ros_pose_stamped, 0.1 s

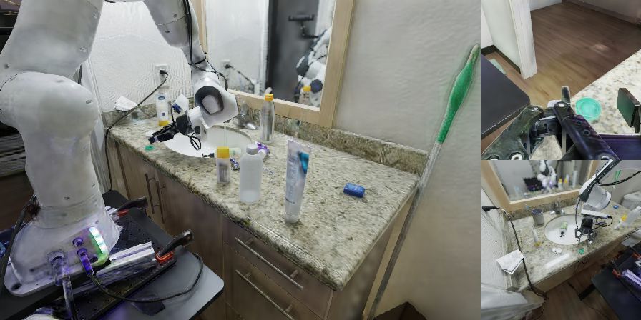R 351 275 49, -66 66 -37, 71 71 -1, 51. Camera -87 -574 398, 66 60 -44, 68 -74 1
pose: {position: {x: 0.3512, y: 0.2751, z: 0.0486}, orientation: {x: -0.320, y: -0.763, z: -0.212, w: 0.520}}
gripper: {position: 0.0514}

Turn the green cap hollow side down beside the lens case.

pose: {position: {x: 0.3407, y: 0.2858, z: 0.0257}, orientation: {x: -0.320, y: -0.765, z: -0.211, w: 0.518}}
gripper: {position: 0.0510}
